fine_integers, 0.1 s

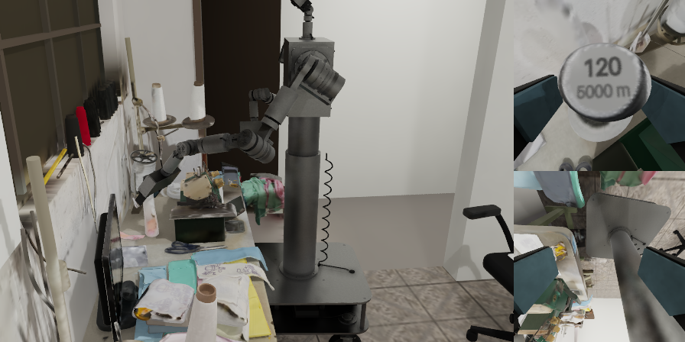R 221 -254 156, -5 35 -94, -99 -13 0, 81. L 641 330 158, 57 -29 -77, -46 -89 0, 75. Base. Camera 238 1916 841, -1 -94 -34, -100 1 0
22123,-25359,15587,-21691,18989,3923,8136,64081,32971,15783,27356,-6619,9947,7506,0,0,0

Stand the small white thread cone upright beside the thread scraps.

22131,-25359,15602,-21660,19009,3938,8160,64250,32659,15553,27349,-6607,9919,7593,0,0,-10
